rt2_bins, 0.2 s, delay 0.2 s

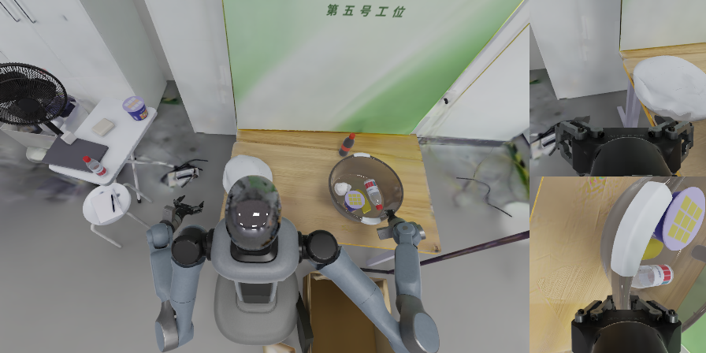R 254 -639 153, 60 -22 -77, 78 37 50, 20. L 305 328 143, 79 -23 -57, -26 -96 2, 103. Camera -176 -24 1310, 47 0 -88, 3 -100 2

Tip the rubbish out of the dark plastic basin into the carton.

0 83 120 134 128 128 130 255 128 128 128 128 128 128 0
